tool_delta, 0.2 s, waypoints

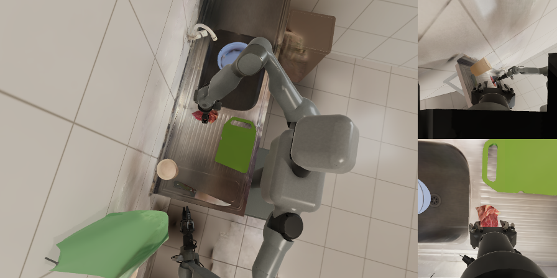R -16 1439 429, 0 100 0, -18 0 -98, 76. L -120 1308 -96, -11 14 98, 51 -84 17, 35. Camera 1578, 0 98 20, 100 0 0

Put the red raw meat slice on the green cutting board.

R500501501500500500459 L500500500500500500501
